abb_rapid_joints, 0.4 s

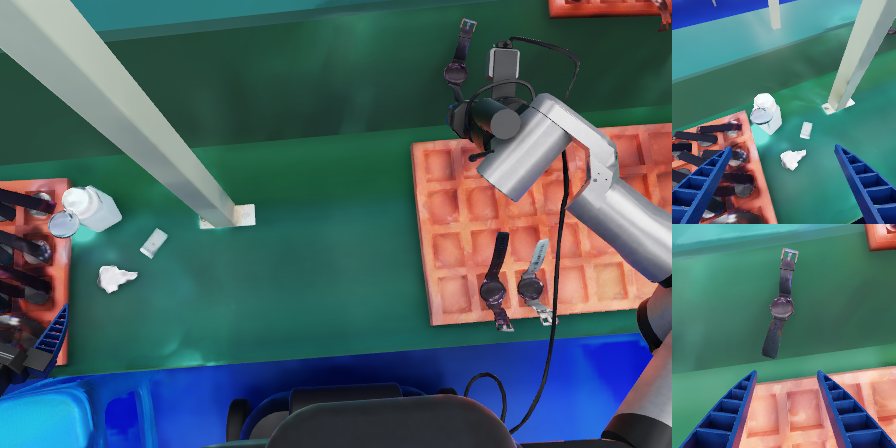R joints -48 -56 46 -95 -43 67 -35, 520 -264 131, 52 -4 -85, -12 -99 -2, 59. L joints 31 24 57 -124 -87 -76 -36, 251 418 240, 77 -30 -56, -37 -93 -2, 102. Camera 182 -4 1040, 18 -1 -98, -8 -100 0
T_ROB_R: MoveAbsJ [-48.4,-56.3,45.9,-94.6,-42.7,66.5,-35.1], vmax, fine, tool0;
T_ROB_R: g_MoveTo 59.0;
T_ROB_L: MoveAbsJ [30.9,24.4,56.6,-124.0,-86.7,-76.4,-36.4], vmax, fine, tool0;
T_ROB_L: g_MoveTo 102.1;

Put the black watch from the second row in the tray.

T_ROB_R: MoveAbsJ [-54.5,-50.6,46.3,-83.0,-47.1,69.2,-39.1], vmax, fine, tool0;
T_ROB_R: g_MoveTo 59.6;
T_ROB_L: g_MoveTo 102.2;
